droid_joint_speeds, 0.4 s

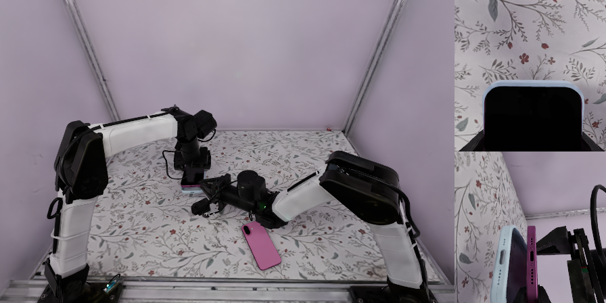R joints 60 124 62 55 0 -81, 287 101 125, 50 86 -11, 17 3 98, 8. L joints -39 121 106 -64 -11 -40, 371 138 109, 27 2 -96, 4 -100 -1, 75. Camera -175 4 651, 76 2 -65, 2 -100 -2

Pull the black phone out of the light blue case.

[0.01, 0.00, 0.00, 0.00, 0.01, 0.00, 0.99, 0.00, 0.00, -0.01, 0.01, 0.00, 0.00, 0.64]
